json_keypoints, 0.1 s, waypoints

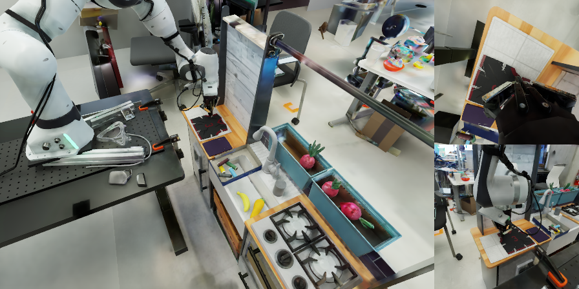R 593 132 31, 0 0 -100, 89 46 1, 1. Camera 272 -754 811, 25 63 -74, 93 -38 0
{"arm": {"points": [592.2, 132.1, 151.3, 583.5, 127.6, 31.2, 602.0, 137.2, 31.3]}}

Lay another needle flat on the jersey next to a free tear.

{"arm": {"points": [596.5, 128.4, 146.1, 587.4, 124.2, 26.1, 605.5, 133.2, 26.1]}}
